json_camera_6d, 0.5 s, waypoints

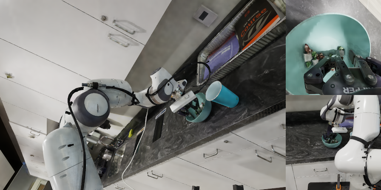R 294 109 958, 68 66 33, -74 61 30, 31. Camera 541, -88 -42 -21
{"arm": {"position": [0.294, 0.109, 0.958], "rotation": [0.002, 0.443, -0.896, -0.736, 0.607, 0.299], "gripper": 0.031}}

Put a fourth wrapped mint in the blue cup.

{"arm": {"position": [0.305, 0.114, 0.966], "rotation": [0.021, 0.453, -0.891, -0.727, 0.619, 0.298], "gripper": 0.031}}
